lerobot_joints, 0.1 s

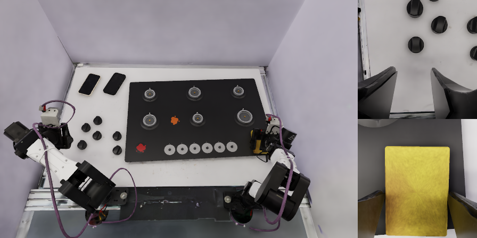R joints -30 70 25 -3 -21 -21, 264 -401 48, 71 0 -70, -1 -100 -1, 85. L joints 59 63 52 -52 38 48, 192 462 172, 71 -1 -71, 1 -100 2, 46. Camera -166 5 992, 50 -1 -87, 3 -100 2
{"right_j1.pos": -30.5, "right_j2.pos": 70.3, "right_j3.pos": 24.7, "right_j4.pos": -3.3, "right_j5.pos": -20.8, "right_j6.pos": -21.0, "right_grip.pos": 99, "left_j1.pos": 59.1, "left_j2.pos": 63.3, "left_j3.pos": 52.5, "left_j4.pos": -51.8, "left_j5.pos": 37.7, "left_j6.pos": 48.3, "left_grip.pos": 53}

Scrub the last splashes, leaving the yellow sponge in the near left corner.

{"right_j1.pos": -30.2, "right_j2.pos": 70.1, "right_j3.pos": 24.5, "right_j4.pos": -0.6, "right_j5.pos": -21.7, "right_j6.pos": -20.4, "right_grip.pos": 100, "left_j1.pos": 59.1, "left_j2.pos": 63.3, "left_j3.pos": 52.5, "left_j4.pos": -51.8, "left_j5.pos": 37.7, "left_j6.pos": 48.3, "left_grip.pos": 54}
